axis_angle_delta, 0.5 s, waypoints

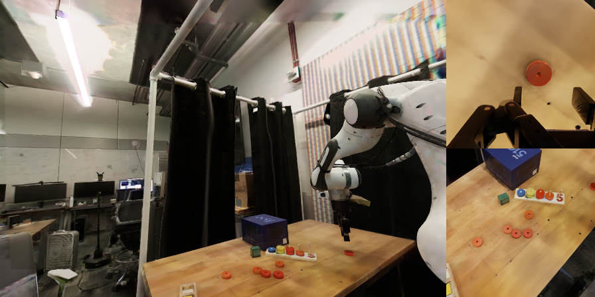R 490 -328 73, -1 -2 -100, -66 75 0, 54. Camera -84 503 379, 90 -40 14, -40 -92 -5

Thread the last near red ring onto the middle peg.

position: -0.2 -0.6 -6.1; rotation: 0.55 -0.51 0.66 1.3; gripper: 5.4
